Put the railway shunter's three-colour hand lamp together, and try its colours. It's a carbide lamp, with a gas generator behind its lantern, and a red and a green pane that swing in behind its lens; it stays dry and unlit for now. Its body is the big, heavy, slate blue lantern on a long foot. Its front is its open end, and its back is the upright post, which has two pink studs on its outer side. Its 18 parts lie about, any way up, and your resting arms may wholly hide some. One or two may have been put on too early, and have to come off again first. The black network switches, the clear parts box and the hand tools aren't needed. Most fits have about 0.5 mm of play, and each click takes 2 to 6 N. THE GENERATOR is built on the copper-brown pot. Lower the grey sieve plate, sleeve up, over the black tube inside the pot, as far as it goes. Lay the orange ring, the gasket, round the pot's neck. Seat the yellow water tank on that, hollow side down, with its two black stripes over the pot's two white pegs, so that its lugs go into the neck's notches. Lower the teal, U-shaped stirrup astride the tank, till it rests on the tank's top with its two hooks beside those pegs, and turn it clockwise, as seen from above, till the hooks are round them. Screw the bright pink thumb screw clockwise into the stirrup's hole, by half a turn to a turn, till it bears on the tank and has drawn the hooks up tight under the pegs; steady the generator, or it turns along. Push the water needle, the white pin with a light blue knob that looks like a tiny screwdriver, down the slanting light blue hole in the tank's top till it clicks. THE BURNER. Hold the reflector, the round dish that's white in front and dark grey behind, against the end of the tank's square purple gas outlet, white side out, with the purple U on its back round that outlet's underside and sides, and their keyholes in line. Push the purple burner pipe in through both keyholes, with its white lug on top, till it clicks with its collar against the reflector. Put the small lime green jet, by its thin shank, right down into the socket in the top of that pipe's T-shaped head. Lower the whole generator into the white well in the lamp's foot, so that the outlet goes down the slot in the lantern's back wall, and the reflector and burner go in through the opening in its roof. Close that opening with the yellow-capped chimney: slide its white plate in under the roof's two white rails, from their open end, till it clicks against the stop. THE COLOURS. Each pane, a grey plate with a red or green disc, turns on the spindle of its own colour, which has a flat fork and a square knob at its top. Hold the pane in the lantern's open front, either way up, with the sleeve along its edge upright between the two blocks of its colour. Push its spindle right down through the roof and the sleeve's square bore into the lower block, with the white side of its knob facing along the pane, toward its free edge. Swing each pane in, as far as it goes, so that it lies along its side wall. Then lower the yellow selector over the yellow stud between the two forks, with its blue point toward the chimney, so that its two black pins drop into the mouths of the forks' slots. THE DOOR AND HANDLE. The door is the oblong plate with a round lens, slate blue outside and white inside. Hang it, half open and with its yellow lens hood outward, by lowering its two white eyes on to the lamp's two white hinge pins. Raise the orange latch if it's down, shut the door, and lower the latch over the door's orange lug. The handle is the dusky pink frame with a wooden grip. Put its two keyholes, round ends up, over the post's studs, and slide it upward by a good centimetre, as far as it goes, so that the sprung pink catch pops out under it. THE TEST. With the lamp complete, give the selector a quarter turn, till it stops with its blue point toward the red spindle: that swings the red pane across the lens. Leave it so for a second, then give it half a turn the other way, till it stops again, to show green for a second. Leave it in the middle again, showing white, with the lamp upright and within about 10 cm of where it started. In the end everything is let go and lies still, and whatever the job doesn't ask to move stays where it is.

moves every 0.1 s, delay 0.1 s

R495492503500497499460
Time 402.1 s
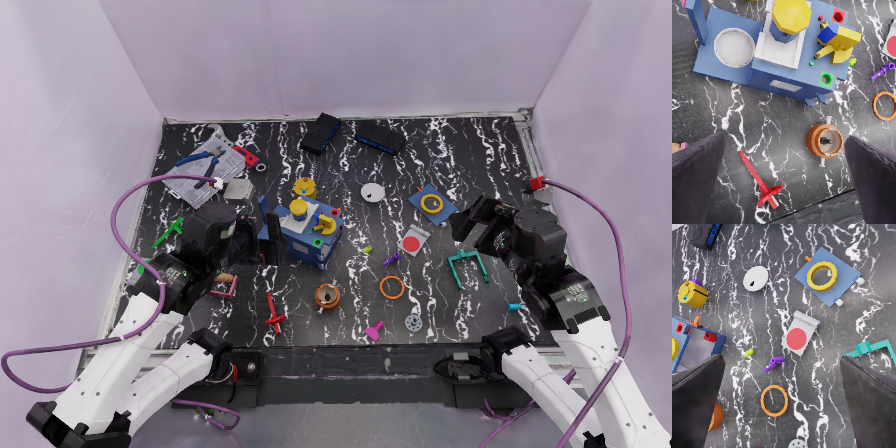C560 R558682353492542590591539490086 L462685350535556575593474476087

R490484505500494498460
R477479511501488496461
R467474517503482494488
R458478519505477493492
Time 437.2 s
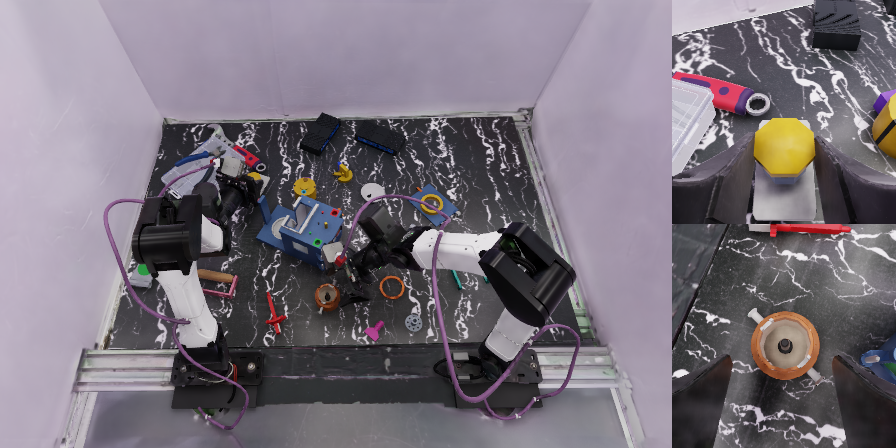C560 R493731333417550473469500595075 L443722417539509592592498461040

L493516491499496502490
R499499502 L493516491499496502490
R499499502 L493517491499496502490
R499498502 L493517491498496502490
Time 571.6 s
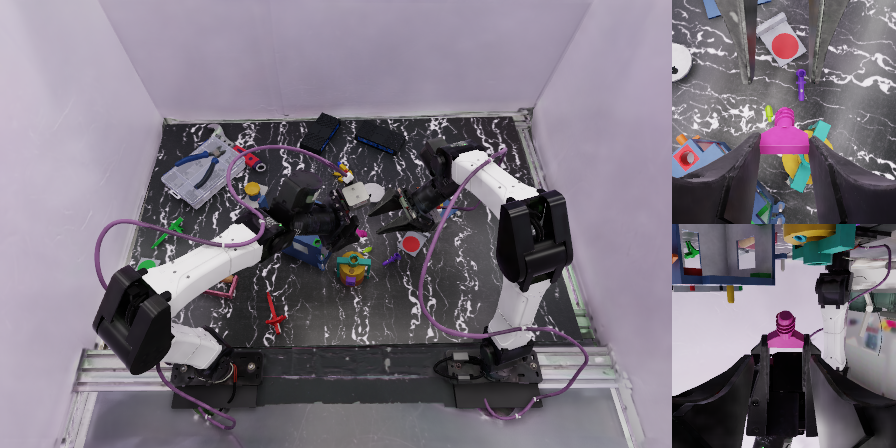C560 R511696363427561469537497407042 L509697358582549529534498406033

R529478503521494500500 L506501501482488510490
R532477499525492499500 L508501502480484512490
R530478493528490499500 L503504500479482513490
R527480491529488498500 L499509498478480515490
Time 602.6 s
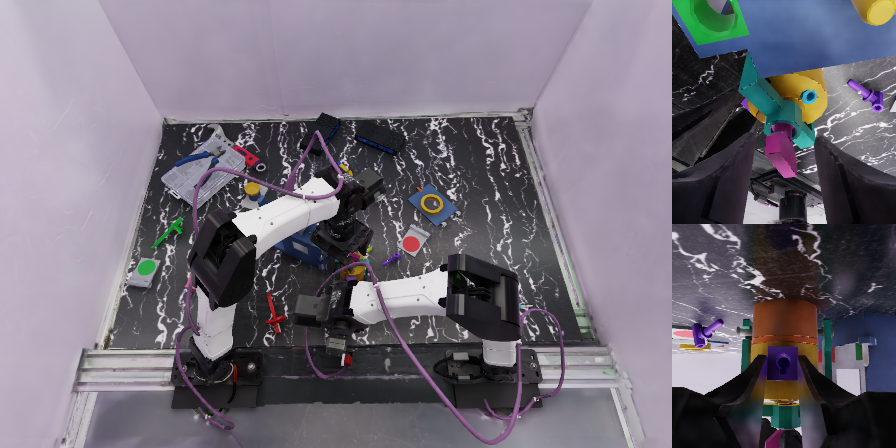C560 R506728345504586550401497514022 L505717352499600502560499580043

L496497498501493500500
L495496497501495500500
L495496497
L497496498
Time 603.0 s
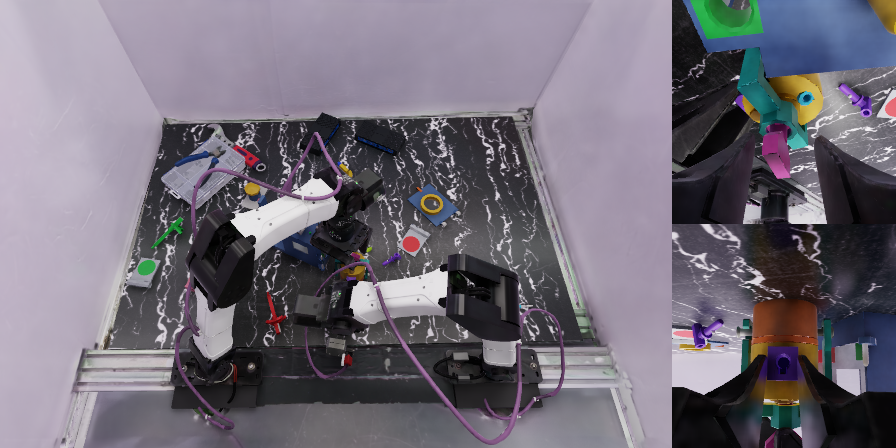C560 R506728345504586550401497514022 L505717352500600502554498584043

L499498499
hold
L499503500
L499502500
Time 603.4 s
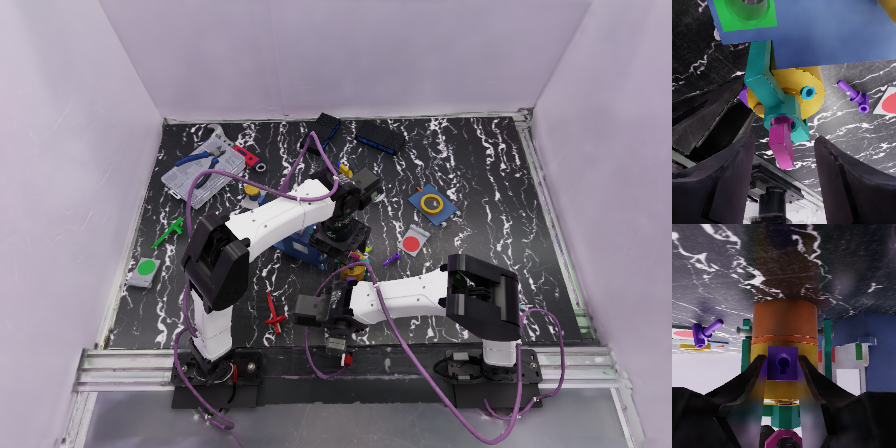C560 R506728345504586550401497514022 L505716352501600503553497585043

L500502500
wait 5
L499500500500495500500
L499498499500489500500
L499497499500484500500
L498494500500481499500
L499493500500485499500
L499492499501489499500
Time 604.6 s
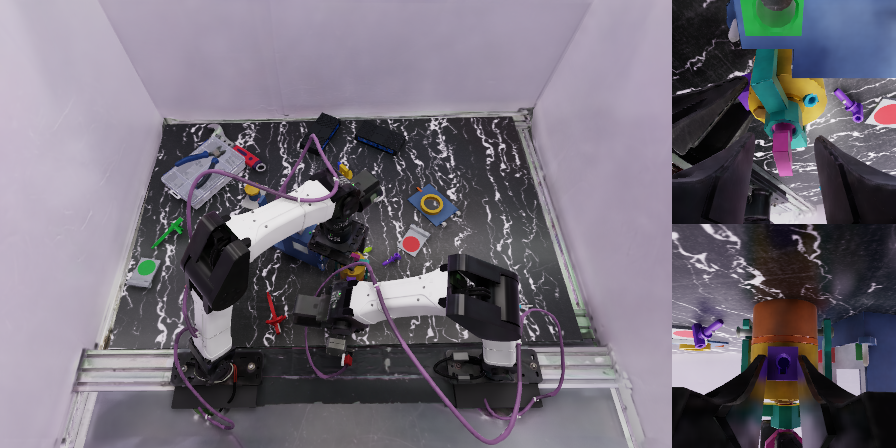C560 R506728345504586550401497514022 L504717352500600502544499590043

L500493499501494499500
L499494498501496499500
L499494498
L499494498
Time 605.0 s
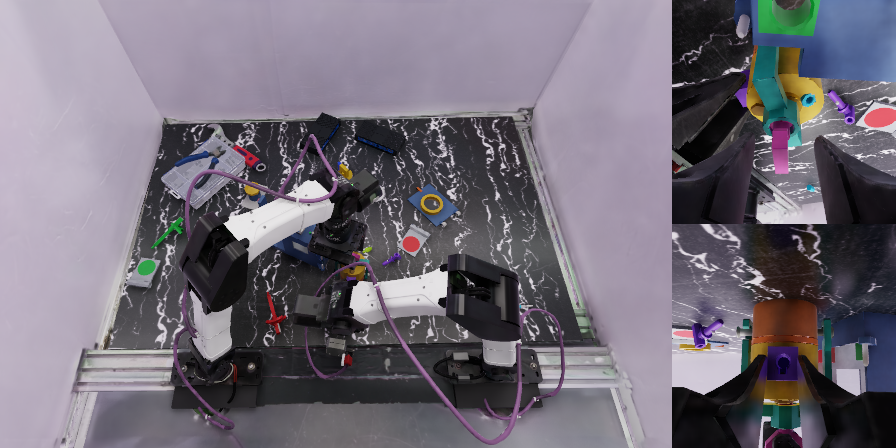C560 R506728345504586550401497514022 L504716352500600502537498593043

L500494498
L500497498
hold
L499502499
